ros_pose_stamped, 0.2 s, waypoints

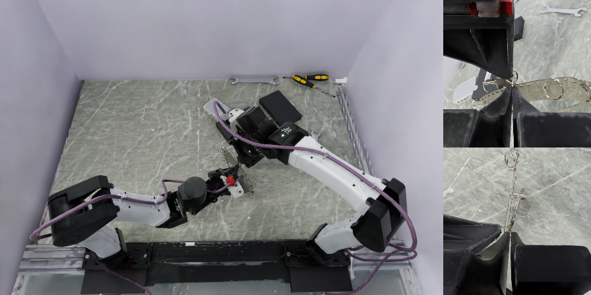R 246 -74 190, 42 37 -83, 66 -75 0, 3. L 224 -56 172, 64 -77 -5, -67 -52 -52, 2. Camera -178 11 957, 52 -3 -86, -2 -100 2
right_pose: {position: {x: 0.2459, y: -0.0736, z: 0.1900}, orientation: {x: -0.895, y: -0.337, z: -0.272, w: 0.104}}
right_gripper: {position: 0.0030}
left_pose: {position: {x: 0.2244, y: -0.0564, z: 0.1717}, orientation: {x: 0.548, y: -0.475, z: 0.679, w: 0.111}}
left_gripper: {position: 0.0016}

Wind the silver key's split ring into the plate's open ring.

right_pose: {position: {x: 0.2431, y: -0.0752, z: 0.1883}, orientation: {x: -0.898, y: -0.339, z: -0.262, w: 0.104}}
right_gripper: {position: 0.0000}
left_pose: {position: {x: 0.2267, y: -0.0539, z: 0.1674}, orientation: {x: 0.555, y: -0.476, z: 0.674, w: 0.103}}
left_gripper: {position: 0.0000}
